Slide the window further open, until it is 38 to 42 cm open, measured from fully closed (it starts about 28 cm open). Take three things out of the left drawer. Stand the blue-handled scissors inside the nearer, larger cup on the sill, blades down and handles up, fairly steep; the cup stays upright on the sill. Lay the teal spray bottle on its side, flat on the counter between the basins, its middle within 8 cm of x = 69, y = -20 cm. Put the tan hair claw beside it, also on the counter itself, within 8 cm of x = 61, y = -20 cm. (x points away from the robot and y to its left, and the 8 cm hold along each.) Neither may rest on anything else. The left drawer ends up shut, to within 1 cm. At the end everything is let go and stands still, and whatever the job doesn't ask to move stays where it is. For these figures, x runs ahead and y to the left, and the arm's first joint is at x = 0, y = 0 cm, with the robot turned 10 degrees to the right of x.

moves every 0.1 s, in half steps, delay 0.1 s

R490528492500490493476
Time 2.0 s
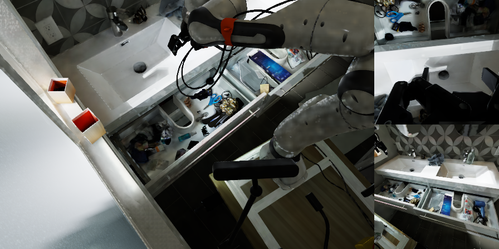C563 R499685414478597512420489441087e604609330

R482554483501480487476
R479562483502476484478
R475576480504472481489
R475582483506468480500
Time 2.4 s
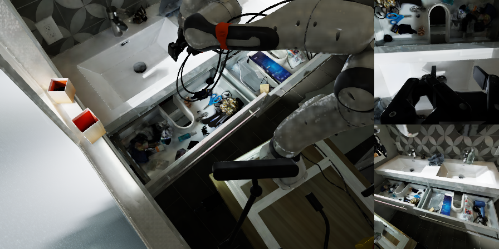C563 R497692411482598509424492436064e602608333

R473580484507468481500
R472584483507466481500
R472586483506464480500
R473582484507464481500
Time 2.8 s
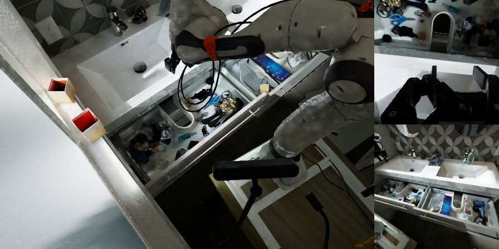C563 R494704407491599508433500426063e596608338

R472582483507464481500
R471584481505462482500
R473580482505464482500
R472582480505464482500
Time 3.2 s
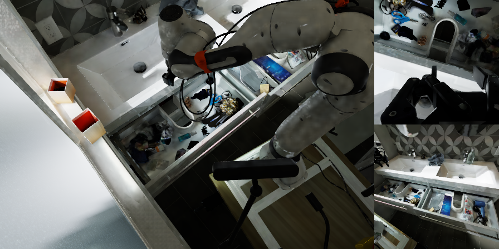C563 R491717402500600509447508416063e589609344

R472582480505462482500
R471578481503464483500
R472582480503464483500
R472584480503462483500
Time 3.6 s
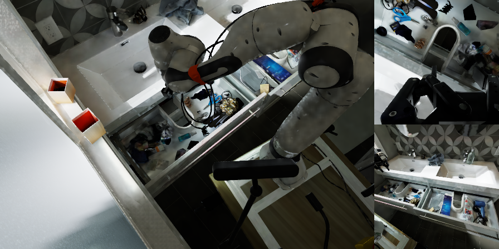C563 R490729398509599511462514408063e582611350

R474582479503464483500
R475584476502462484500
R475586473502462484500
R476584475503464486500
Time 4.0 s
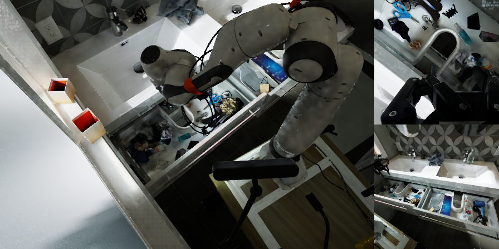C563 R488742393516598514479517404063e574615355

R479586471503464486500
R480586470503464486500
R480586470503464486500
R482586469503464486500
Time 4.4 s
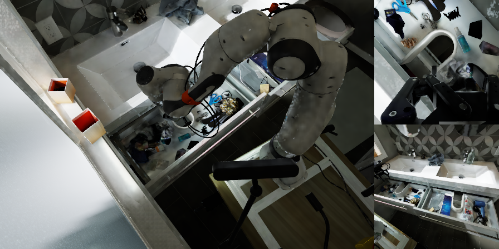C563 R488755388522596518498519402063e566619360

R484588468503464486500
R486590468503464486500
R489590469503464486500
R492592469503464486500
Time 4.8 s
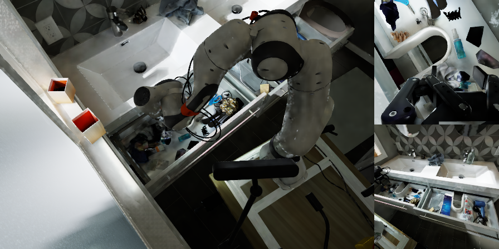C563 R488768381526594523517519403063e558625363

R491588472501466487500
R491566482502474492500
R490556488503478493500
R490546492502480496500
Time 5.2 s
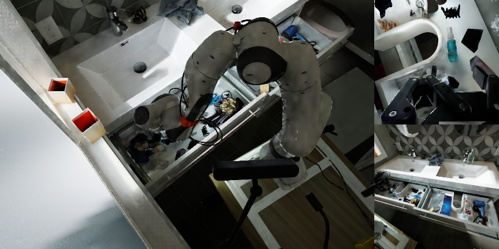C563 R489780375530592526532517407063e550632365

R490542492502480496500
R491538494502482496500
R489532495502484496500
R488528500502486499500
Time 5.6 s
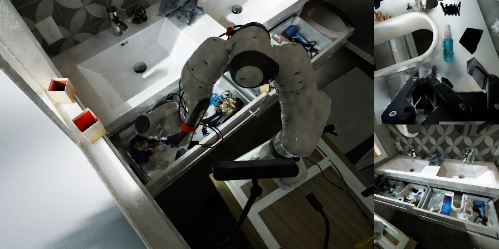C563 R490786372531591529539516409063e546636365

R489522502502486499500
R489520505502486499500
R489520502502486499500
R489520502502488499500
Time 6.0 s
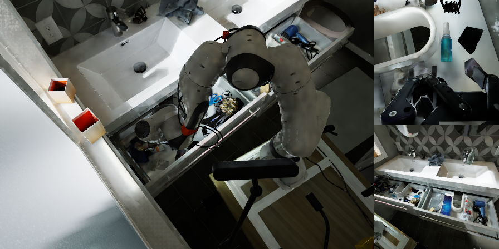C563 R490789370531590530543515411063e544638365

R488516503503490501500
R488510508503492501500
R488506510501492502500
R488502510501494502500
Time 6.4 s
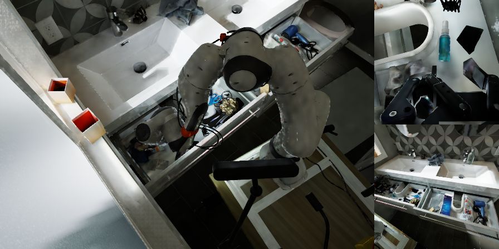C563 R491791369531590531545514412063e543640364

R488502510502494503500
R488502510502494503500
R489502509
R493502504
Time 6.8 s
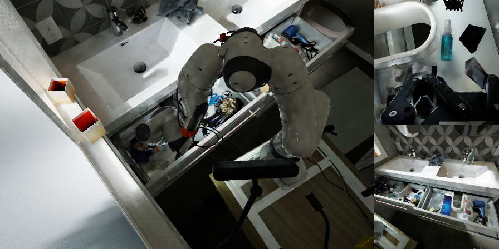C563 R490791370530590532546515413063e542640364

R497500502
hold
hold
hold
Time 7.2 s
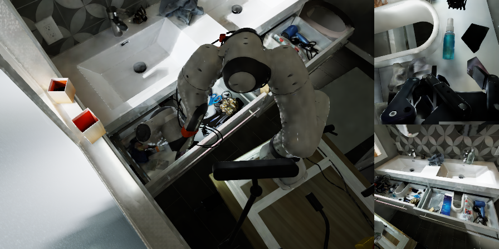C563 R489792371529590532547516413063e542640364

hold
R509514503498494504491
R519528507494486509491
R531542511493482512493
R543550510492480513500
R543552510492486510500
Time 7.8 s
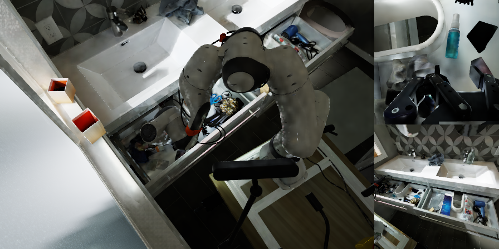C563 R489796372522592533554517417054e542640365

R537550509494494509500
R529548507496500505500
R522548507498504504500
R516544506498506504500
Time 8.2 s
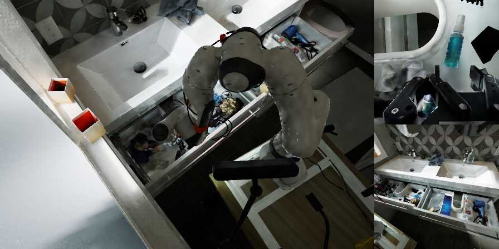C563 R494803375517593532559516421055e541643367

R511542505499506503500
R505534504499506503500
R499528503501506504500
R497520499501506504500
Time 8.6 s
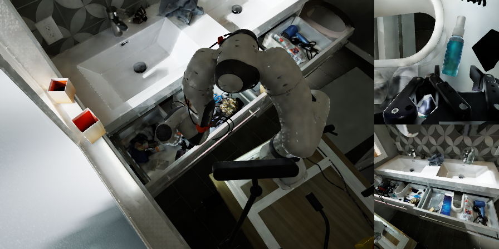C563 R496809376517594531560515421055e539646368

R497512499502508503500
R496506498502508503500
R496502498502506503500
R496502498502506503460
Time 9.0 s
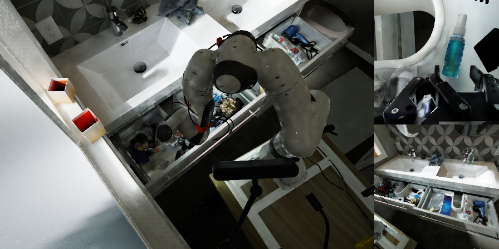C563 R496810376517594531560515421055e539648369

R498502497502506503460
R499502498501506502460
R499502498501504502460
R500502500500502500467
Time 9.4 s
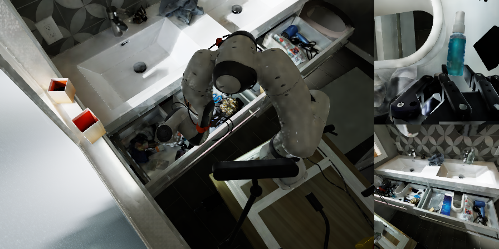C563 R496810376517594531558516420031e538648369

R502502499500500500471
R502502499500500500471
R502502499500500500471
hold
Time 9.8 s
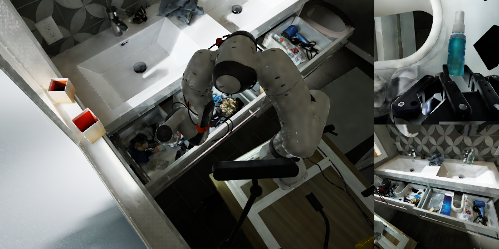C563 R496810376516594531557517420029e539648368

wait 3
R503486498
R504472495
R505448489
R506424484
R509390477
R516364473
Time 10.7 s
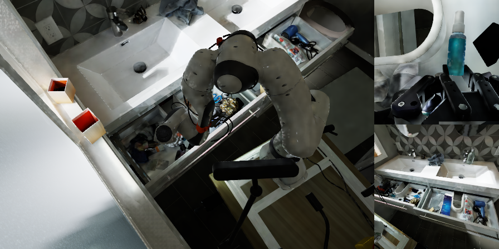C563 R494808375515594531557517420029e540645368

R523346473
R528340474500498493490
R533376485500498493490
R537414497500498493490
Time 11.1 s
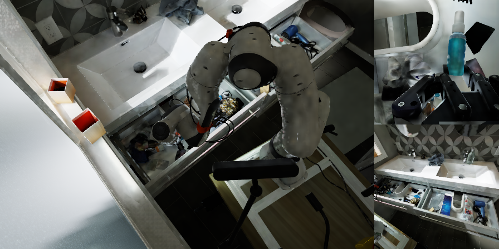C563 R492791369514594531556518419029e547635364

R539450505500498493490
R538472506499500491490
R532478505499500491490
R526478502497500492490
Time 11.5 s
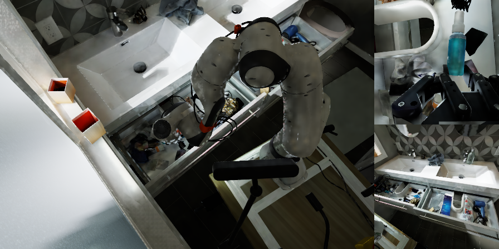C563 R494786369514594531556519419029e551630361

R518478502498498494490
R511480502
R507486503
R503494501
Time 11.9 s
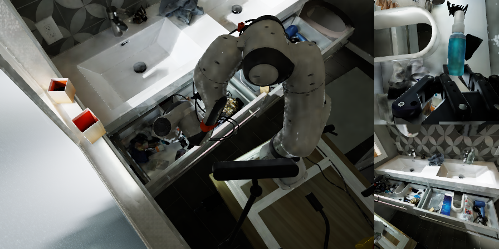C563 R496783370517594531557516419029e553628362

hold
hold
R497504499
R497504499
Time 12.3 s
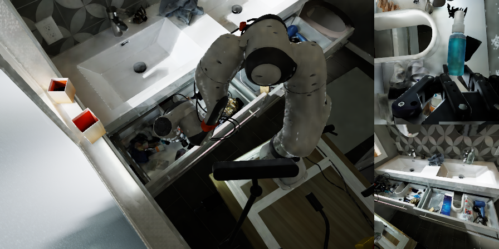C563 R497782370517594531557516420029e555627361

R497504499
R497504499
R497504499
R497504499
R497504499
R508472526502502496490
R518440553506506491490
R529406584509508489490
R531380602512508490490
R534370614512506490490
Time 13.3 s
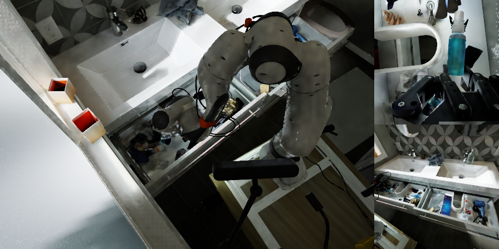C563 R500777377523592532555515418029e558624361

R540370615512506490490
R544380617511506491490
R543388620511506491490
R537408610508506494490
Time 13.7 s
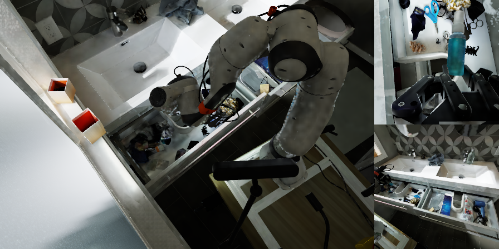C563 R504759395529589536553516417029e568618358

R530424600507504496490
R522436591505504497490
R514452568
R512456569
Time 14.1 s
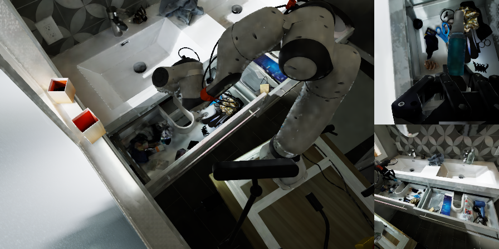C563 R510749409533587538551517416029e575615357

R511458574503504501490
R513454585
R511460574
R508460578
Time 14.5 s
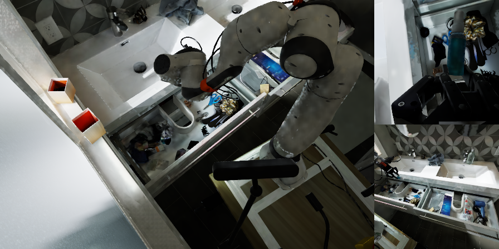C563 R512744420534586538550518415029e577614357

R509462583502502499490
R510460592502504499490
R506466578
R503472582501502502490
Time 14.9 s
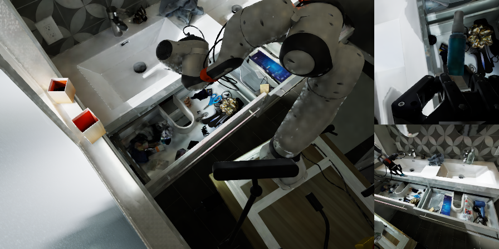C563 R514739431534586537549518414029e578614359

R503478584499502503490
R503480596
R500488584
R498492588498502504490
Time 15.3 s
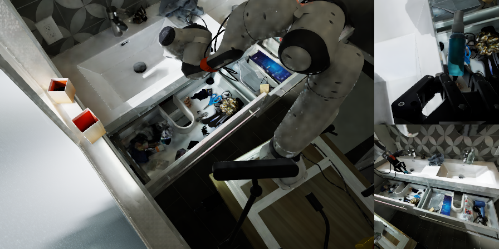C563 R517734442534586537548518414029e579614361

R496496592496502505490
R494494600497502507490
R491496588497502507490
R490500593498502508490
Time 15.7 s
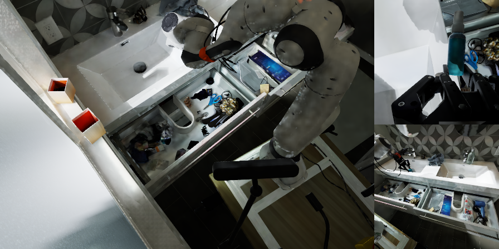C563 R519732453534587535546517413029e578616366

R487504597498500508490
R488504606497500509490
R488506591497500509490
R487510597497500509490
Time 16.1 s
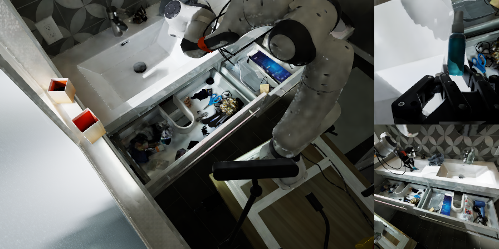C563 R520731465533588533545517412029e577618371

R485510601498498511490
R484512611498498511490
R486512595499498510490
R487516600498498511490
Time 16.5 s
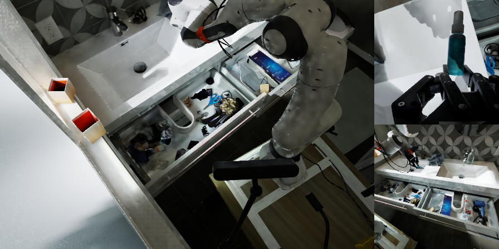C563 R520731477530590531544516411029e576622377

R486518603498498511490
R486518613496500512490
R486518598499500510490
R486532588498500508490
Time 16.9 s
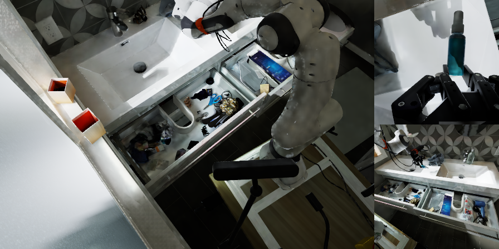C563 R521731488526592528543515411029e575626384

R486542576500498507490
R485546568500498507490
R486544562500498507490
R486536552502498506490
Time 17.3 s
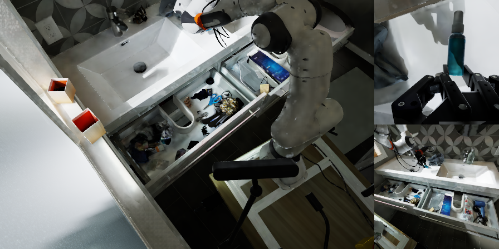C563 R521736496524593526542514410029e574632390

R487532542
R488530532
R488528525
R489528524
